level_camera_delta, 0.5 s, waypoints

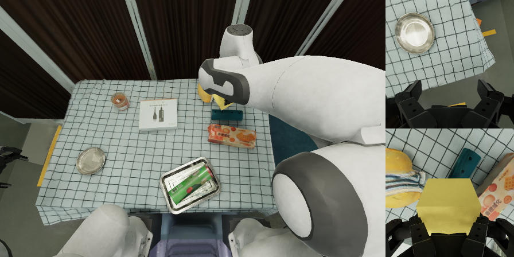R 128 656 447, 0 100 0, 44 0 -90, 57. L -623 614 109, 1 100 2, -30 2 -95, 85. Camera 841, -1 91 41, 100 1 0

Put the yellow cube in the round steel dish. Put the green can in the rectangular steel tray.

R500500500500500500460 L495499495498495502501
